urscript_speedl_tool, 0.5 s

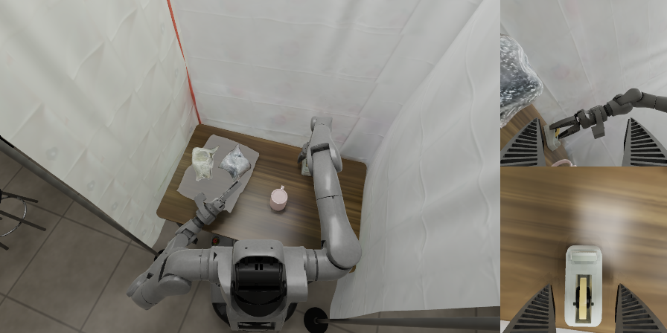R 308 1328 744, 1 99 12, -99 0 12, 90. L -59 1222 568, 72 -23 66, 13 -88 -45, 119. Camera 1375, 0 88 48, 100 0 0

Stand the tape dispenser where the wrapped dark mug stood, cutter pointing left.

speedl(in_tool([-0.001, -0.002, 0.015, 0.00, 0.00, 0.01]), a=5) # right
rq_move(154) # right
speedl(in_tool([0.000, 0.000, 0.000, 0.00, 0.00, 0.00]), a=5) # left
rq_move(0) # left
